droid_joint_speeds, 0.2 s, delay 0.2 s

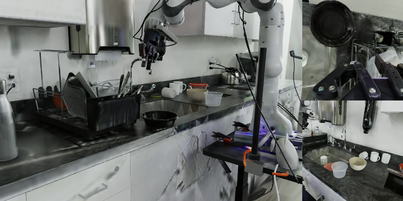R joints 22 1 19 -112 24 122 24, 413 451 274, -10 38 -92, -6 92 39, 30. Camera -403 1349 353, 65 -74 -20, -75 -66 1

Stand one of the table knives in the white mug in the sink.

[0.07, 0.19, 0.05, 0.19, 0.06, 0.09, 0.09, 0.64]
